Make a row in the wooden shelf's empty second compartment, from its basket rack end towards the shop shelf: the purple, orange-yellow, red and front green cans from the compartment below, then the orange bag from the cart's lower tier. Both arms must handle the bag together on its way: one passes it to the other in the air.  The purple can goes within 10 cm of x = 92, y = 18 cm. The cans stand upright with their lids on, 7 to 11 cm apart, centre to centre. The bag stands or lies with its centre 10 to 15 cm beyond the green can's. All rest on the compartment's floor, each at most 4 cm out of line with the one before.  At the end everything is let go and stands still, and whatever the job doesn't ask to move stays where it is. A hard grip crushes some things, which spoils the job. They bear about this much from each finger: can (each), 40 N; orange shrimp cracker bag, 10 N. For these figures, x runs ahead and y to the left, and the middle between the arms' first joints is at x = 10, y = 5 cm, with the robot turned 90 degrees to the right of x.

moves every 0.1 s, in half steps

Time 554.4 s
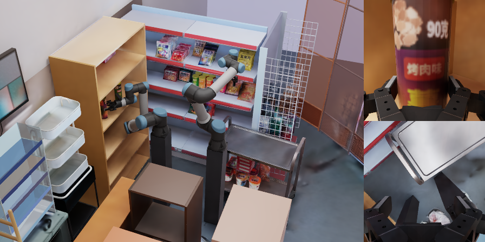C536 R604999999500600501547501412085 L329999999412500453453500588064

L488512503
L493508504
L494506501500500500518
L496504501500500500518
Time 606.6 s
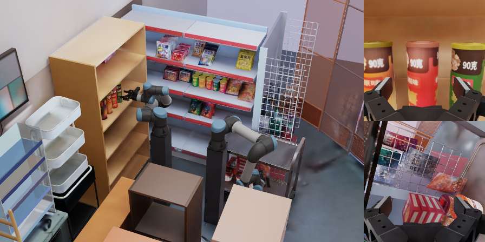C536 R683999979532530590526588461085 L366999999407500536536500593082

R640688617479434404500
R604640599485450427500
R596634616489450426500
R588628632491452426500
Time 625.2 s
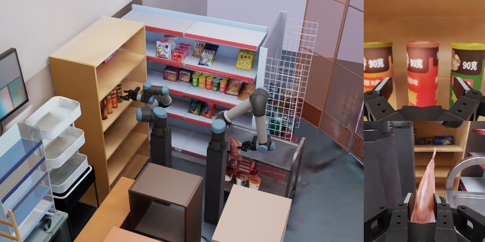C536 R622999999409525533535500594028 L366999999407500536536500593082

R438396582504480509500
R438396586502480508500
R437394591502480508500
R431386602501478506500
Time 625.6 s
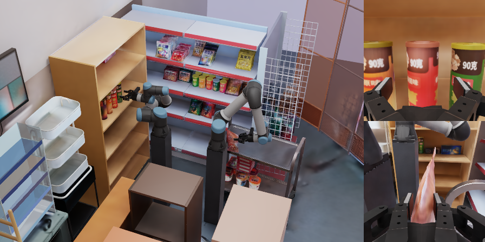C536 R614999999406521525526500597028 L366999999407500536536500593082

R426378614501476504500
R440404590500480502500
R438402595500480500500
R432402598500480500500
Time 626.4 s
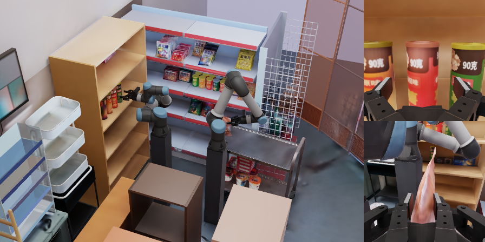C536 R599999999403522509509500600028 L366999999407500536536500593082

R430406598498482492500
R423398609499480490500
R415390619499480488500
R433414592499484490500
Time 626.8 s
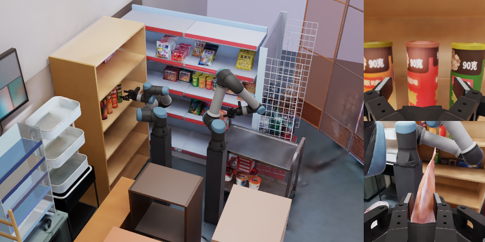C536 R591999999403526501501500600028 L366999999407500536536500593082

R429412595499484488500
R428408597499484488500
R421398609500482485500
R415390619500482484500
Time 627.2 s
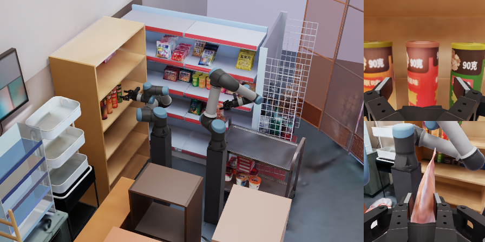C536 R582999999405531495494501600028 L366999999407500536536500593082

R431412594500486485500
R429410595500486485500
R428406597500488484500
R422398607501486481500
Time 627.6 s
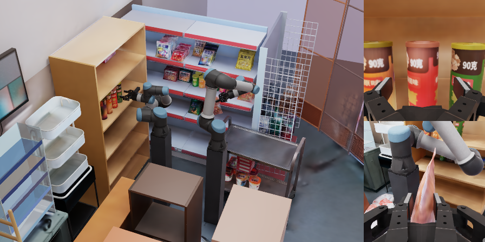C536 R574999999408537489489501599028 L366999999407500536536500593082

R416388617503486479500
R433412592502490483500
R429410595504490483500
R426406598503490481500
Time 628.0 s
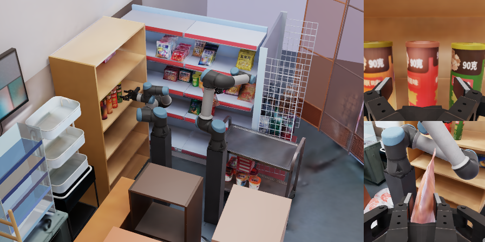C536 R566999999412544485484501599028 L366999999407500536536500593082

R420398607505490478500
R413390618506490476500
R431414592505492480500
R435422585506494482500
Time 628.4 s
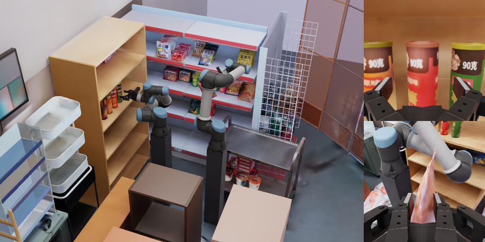C536 R557999999417553483480501598028 L366999999407500536536500593082

R441430577506496482500
R451442566504498484500
R459452556503498487500
R471468539502498491500
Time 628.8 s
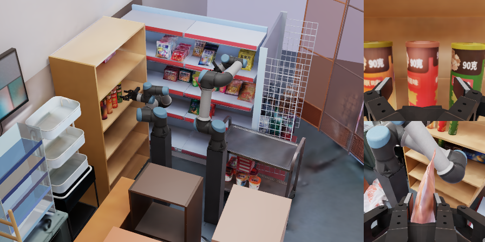C536 R552999999421559483479500598028 L366999999407500536536500593082

R480480526
R487490516
R492496508
R495500505
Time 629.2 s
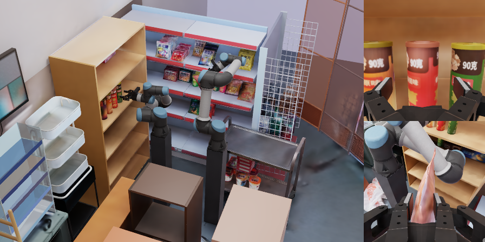C536 R550999999422560483478500598028 L366999999407500536536500593082

R495502503
R497502503
R496502501
hold
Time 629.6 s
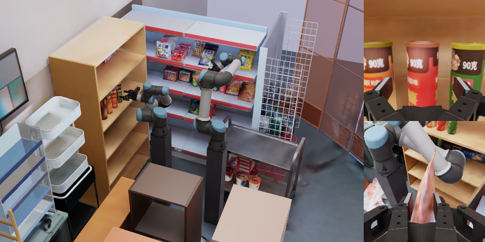C536 R550999999422560482478500598028 L366999999407500536536500593082

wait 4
L503500505500502500500
L512502522502508500500
L525502549506518499500
L544504582510530498500
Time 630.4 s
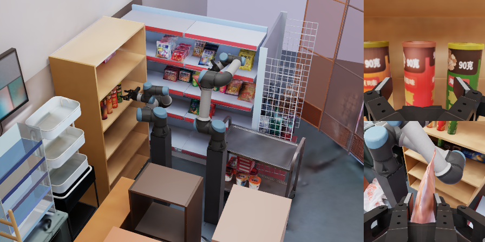C536 R549999999422560482478500598028 L367999999408500539539499592082

L567506617514544497500
L594506647517558496500
L624504670521570495500
L658502689523582494500
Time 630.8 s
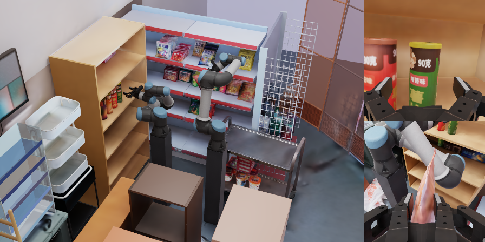C536 R549999999422560482478500598028 L377999999418498558558493581082

L693496696528592495500
L659496651522574496500
L686492646524580496500
L715486639524586496500
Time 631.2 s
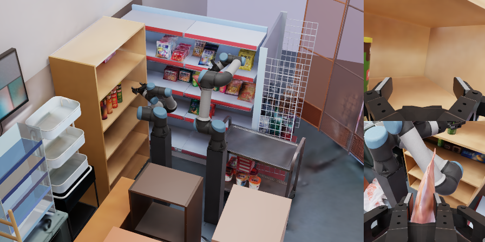C536 R549999999422560482478500598028 L398999999442493581581485556082

L676488605519570495500
L714484602521582495500
L748478589524590496500
L705482565520574497500
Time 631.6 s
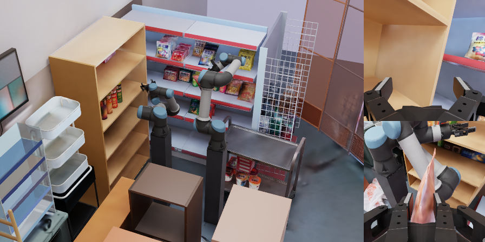C536 R549999999422560482478500598028 L423999999472486595595479525082

L740478552522586496500
L766474531524594496500
L717480516520576497500
L744476495522586496500
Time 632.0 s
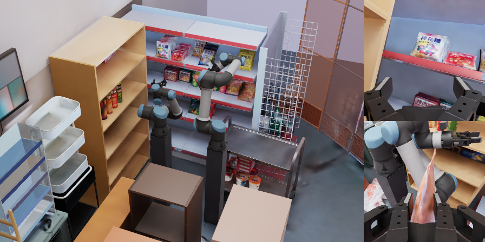C536 R549999999422560482478500598028 L452999999506477597597478489082

L760476466524592498500
L708480465520574499500
L724480440523584500500
L728482414523588500500
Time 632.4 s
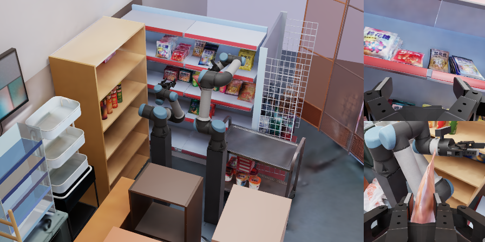C536 R549999999422560482478500598028 L479999999538468587587480455082

L739484385525596502500
L687490400521576501500
L679494384521578501500
L665498371521576503500
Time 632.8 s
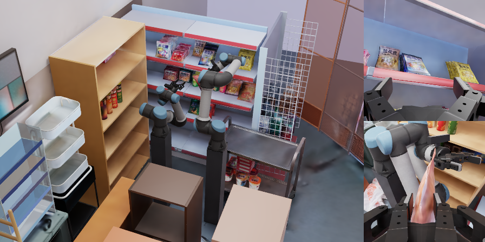C536 R549999999422560482478500598028 L504999999565462565566486426082

L658502358521578503500
L645504351522576505500
L626508354522572505500
L600510369519562503500
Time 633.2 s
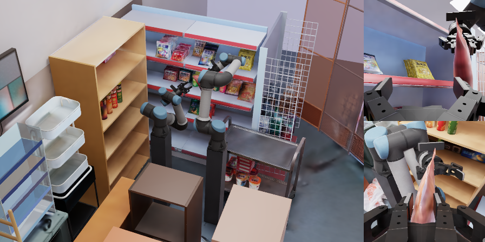C536 R549999999422560482478500598028 L522999999582458539540494408082

L577510389516550504500
L553508418511536503500
L532506446507522502500
L517504469504514501500
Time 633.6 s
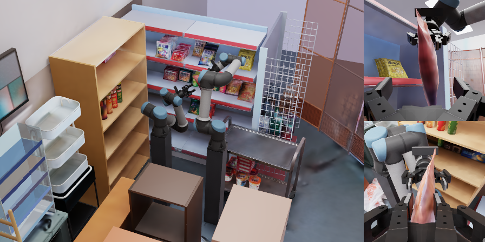C536 R549999999422560482478500598028 L530999999588458522524499403082

L508502483502508500500
L504502491
L503500495
hold
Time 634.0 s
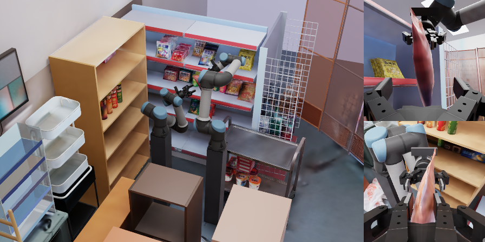C536 R549999999422560482478500598028 L531999999588458520522500402082

hold
hold
hold
hold
L509496502500498500494
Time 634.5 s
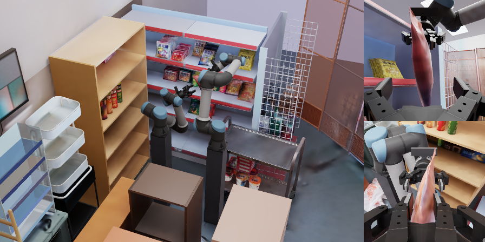C536 R549999999422560482478500598028 L531999999588457519521500402082

L519490503500498500494
L530486505500498500494
L528486505
L533484508500500500489
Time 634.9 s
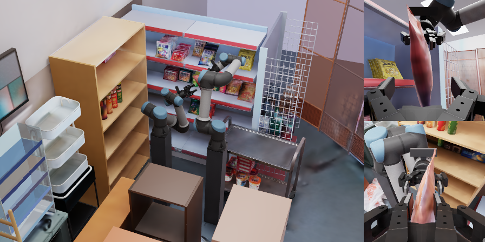C536 R549999999422560482478500598028 L533999999588457519521500402076

L535482509500500500492
L540480510500500500492
L535480509500500500492
L537478509500498500488
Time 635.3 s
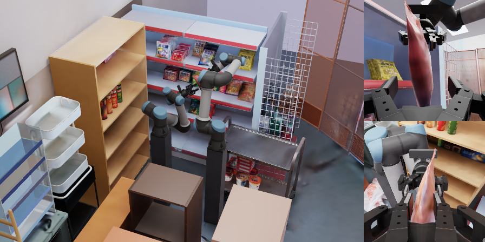C536 R549999999422560482478500598028 L538999999588457519521500402068

L537478509500498500492
L540476510500498500492
L535480509500498500492
L536480511500500500488
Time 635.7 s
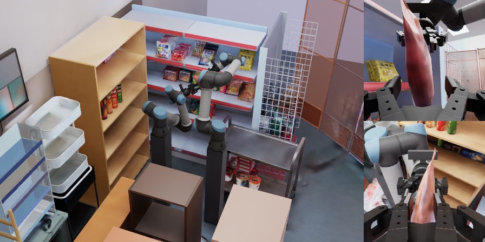C536 R549999999422560482478500598028 L542999999588457519521500402060

L538480511500500500492
L540478512500500500492
L536480511500500500492
L529482509500498500494
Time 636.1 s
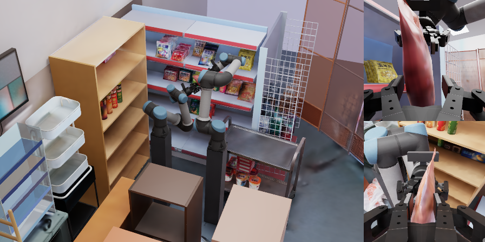C536 R549999999422560482478500598028 L546999999589458519521500402052

L525484508
L516488506502498500476
L512490505502498500476
L507492504502500500476
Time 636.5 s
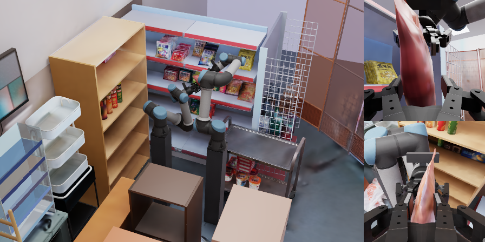C536 R549999999422560482478500598028 L549999999588458519521500402046

L505494503500500500478
L503494503500500500485
L503494503
L500494502
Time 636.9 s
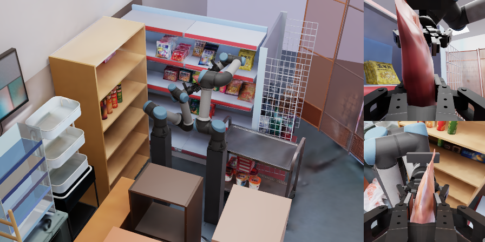C536 R549999999422560482478500598028 L549999999588458519521500402028

L500496502
hold
hold
R500500500500500500540
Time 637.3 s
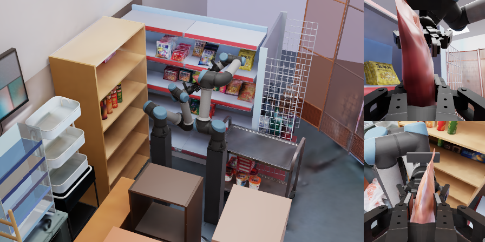C536 R549999999422560482478500598028 L549999999588458519521500402027

R502500501500500500540
R502500501500500500540
R502500501500500500540
R511492503500500500540
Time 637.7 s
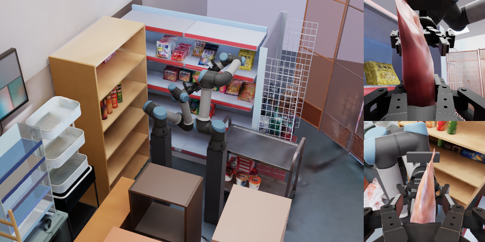C536 R549999999422560482478500598061 L549999999588458519521500402027

R520486505500500500530
R529478507500500500517
R528480505500500500516
R531478507500500500505
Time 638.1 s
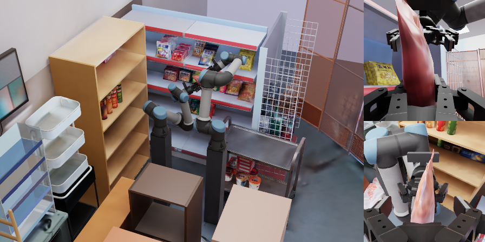C536 R552999999422560482478500598084 L549999999588458519521500402027

R533478506
R533478506
R533478506
R531478507
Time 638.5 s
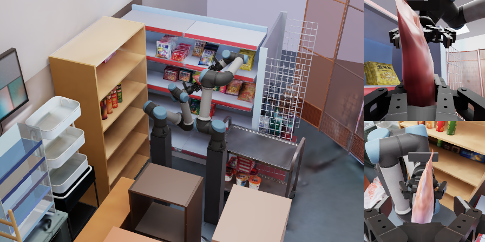C536 R556999999422560482478500598084 L549999999588457519521500402027

R528480505
R526480506
R524482504
R519486503
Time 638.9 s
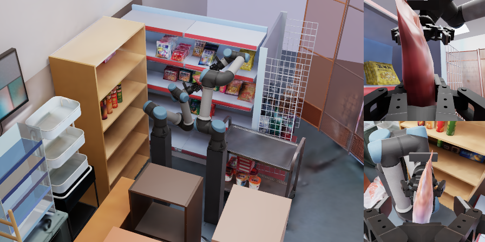C536 R559999999422560482478500598084 L549999999588458519521500402027

R517488504
R517490504
R517490504
R516490504
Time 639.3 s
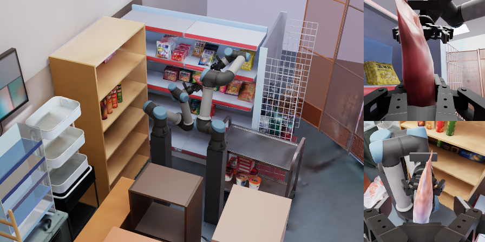C536 R561999999422560482478500598084 L549999999588458519521500402027

R515490502
R513492503
R513492503
R511494501
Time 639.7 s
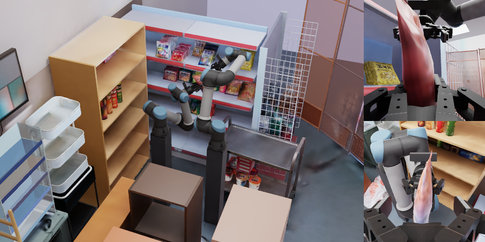C536 R562999999422560482478500598084 L549999999588458519521500402027

R511494501
R509494502
R509496502
R509496502
